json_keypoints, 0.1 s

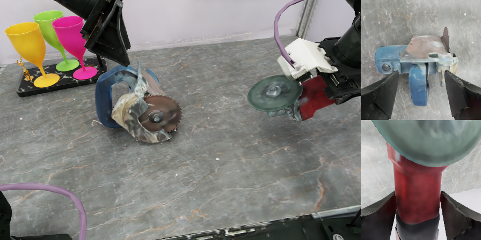R 235 -282 152, 30 16 -94, 93 20 32, 62. L 333 118 209, 4 -74 -67, -100 -6 0, 70. Camera -144 24 441, 73 -2 -68, -6 -100 -4
{"right": {"points": [199.9, -301.1, 265.1, 197.5, -290.0, 138.9, 273.2, -273.9, 165.4]}, "left": {"points": [327.6, 206.3, 289.6, 287.9, 114.7, 209.2, 377.9, 120.4, 208.8]}}

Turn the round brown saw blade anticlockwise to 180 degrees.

{"right": {"points": [194.3, -314.3, 263.8, 205.4, -298.0, 143.7, 242.8, -286.5, 155.7]}, "left": {"points": [312.2, 180.6, 309.8, 275.4, 96.1, 222.7, 356.3, 107.8, 215.7]}}
